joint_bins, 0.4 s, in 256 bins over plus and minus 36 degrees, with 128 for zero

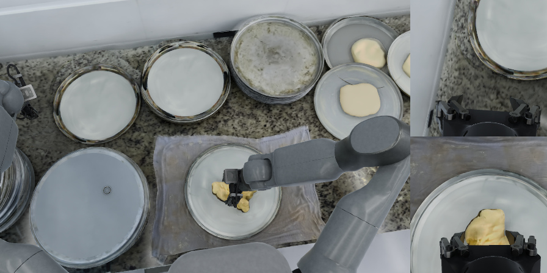R joints 51 53 -124 120 73 -23 -5, 319 -112 50, 2 27 -96, 100 -6 0, 76. L joints 144 47 -82 -46 -29 12 41, 710 522 163, 45 13 -88, -85 -24 -47, 89. Camera 110 -14 1284, 32 -4 -95, -13 -99 0

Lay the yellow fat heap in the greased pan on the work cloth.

110 136 128 117 128 136 138 206 128 128 128 128 128 128 128 255
